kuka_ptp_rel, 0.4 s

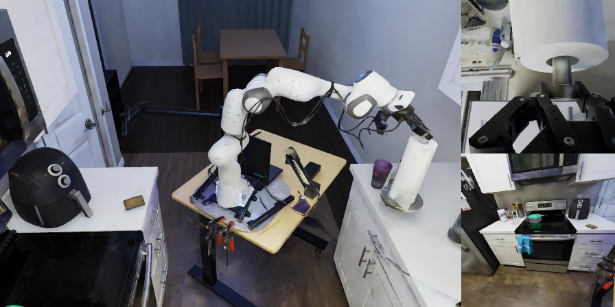R joints 92 10 18 -93 -8 157 4, -253 753 485, -26 76 -59, -94 -34 -2, 37. Camera 1107 802 1160, -67 -48 -56, -58 81 0

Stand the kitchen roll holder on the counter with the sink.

PTP_REL {A1 1.43, A2 6.18, A3 -0.86, A4 3.04, A5 -3.36, A6 3.16, A7 2.25}
GRIP(0.0)
